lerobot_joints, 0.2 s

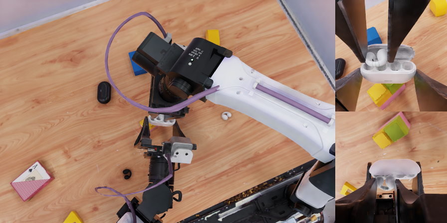R joints 33 109 97 -64 -4 60, 315 -53 142, 19 19 -96, -43 -87 -25, 26. L joints -64 114 39 77 -37 17, 298 -49 107, 90 -44 1, -42 -87 -27, 68. Camera 157 -6 755, 24 -10 -96, -39 -92 0
{"right_j1.pos": 33.2, "right_j2.pos": 108.7, "right_j3.pos": 97.4, "right_j4.pos": -63.5, "right_j5.pos": -3.6, "right_j6.pos": 60.4, "right_grip.pos": 28, "left_j1.pos": -64.0, "left_j2.pos": 113.8, "left_j3.pos": 38.5, "left_j4.pos": 77.0, "left_j5.pos": -37.4, "left_j6.pos": 16.7, "left_grip.pos": 75}

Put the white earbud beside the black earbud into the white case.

{"right_j1.pos": 33.9, "right_j2.pos": 109.0, "right_j3.pos": 95.7, "right_j4.pos": -61.1, "right_j5.pos": -3.8, "right_j6.pos": 60.8, "right_grip.pos": 24, "left_j1.pos": -64.0, "left_j2.pos": 113.8, "left_j3.pos": 38.5, "left_j4.pos": 77.0, "left_j5.pos": -37.4, "left_j6.pos": 16.7, "left_grip.pos": 60}
